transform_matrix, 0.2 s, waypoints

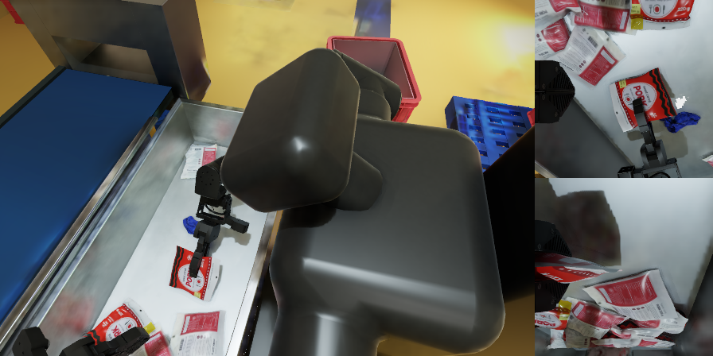R 345 -22 52, 8 78 -61, 7 61 79, 24. L 341 190 269, -26 -50 -83, -38 -74 56, 0. Camera 50 188 995, 14 -55 -82, -97 -25 0
right matrix: -0.995 0.069 0.077 0.345 0.103 0.611 0.785 -0.022 0.008 0.789 -0.615 0.052; gripper: 0.024
left matrix: 0.890 -0.376 -0.256 0.341 -0.455 -0.737 -0.499 0.190 -0.001 0.561 -0.828 0.269; gripper: 0.000

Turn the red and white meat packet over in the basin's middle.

right matrix: -0.995 0.065 0.078 0.347 0.101 0.610 0.786 -0.022 0.003 0.789 -0.614 0.053; gripper: 0.000
left matrix: 0.890 -0.376 -0.256 0.341 -0.455 -0.738 -0.498 0.190 -0.002 0.560 -0.829 0.269
